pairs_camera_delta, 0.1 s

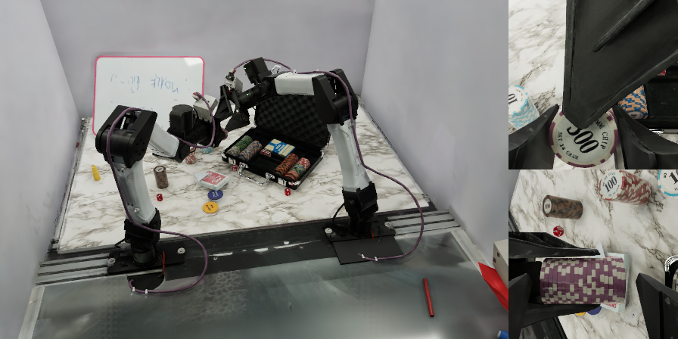R -106 -150 1403, -88 38 29, 39 20 90, 84. L -119 -122 1396, 53 -40 75, 84 33 -42, 40. Camera 928, 0 -78 -63

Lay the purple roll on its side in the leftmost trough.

R: position x=-1 y=+2 z=-1 rotation rx=-0.3 ry=-0.1 rz=-0.3 grip=+1 | L: grip=-40
